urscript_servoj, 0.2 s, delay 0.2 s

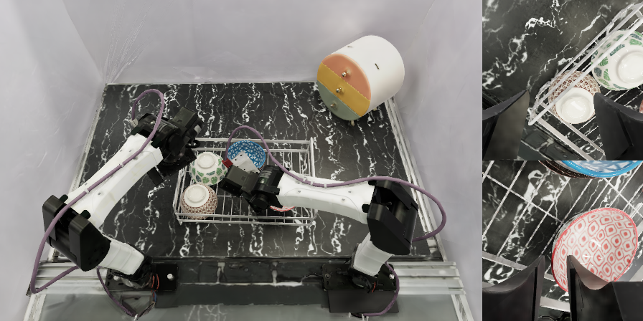R joints 65 94 71 -52 29 24, 198 -44 112, 54 0 -84, 51 -80 32, 25. L joints -33 82 79 -79 -30 -71, 248 216 193, 39 35 -85, 66 -75 -1, 71. Camera -194 8 960, 52 2 -85, 0 -100 -2
servoj([1.1348, 1.6490, 1.2415, -0.9017, 0.4985, 0.4235]) # right
rq_move(180) # right
servoj([-0.5682, 1.4301, 1.3805, -1.3726, -0.5278, -1.2340]) # left
rq_move(44) # left

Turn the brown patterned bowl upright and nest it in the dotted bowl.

servoj([1.1224, 1.5600, 1.3709, -0.9886, 0.4351, 0.4148]) # right
rq_move(176) # right
